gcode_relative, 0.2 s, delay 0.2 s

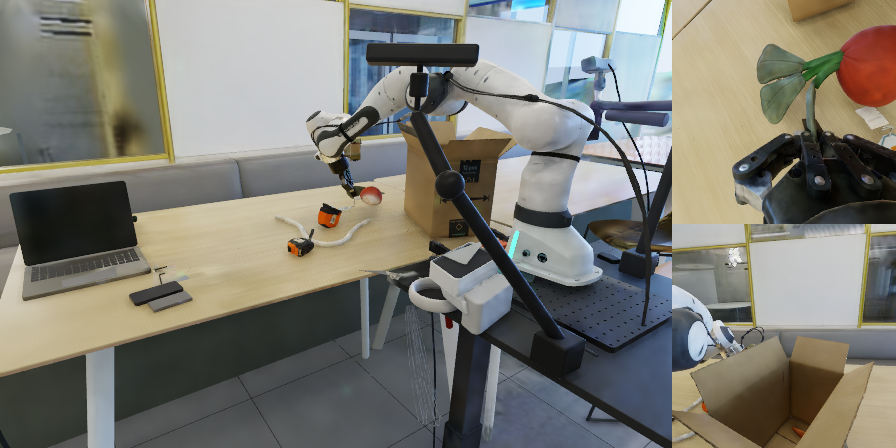R 748 61 81, -2 -50 -86, -80 52 -28, 4. Camera -585 926 496, 81 -48 -33, -51 -86 0

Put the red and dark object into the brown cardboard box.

G91 G1 X-6.2 Y10.1 Z46.9 A1.9 B-2.2 C-7.6 S0.1
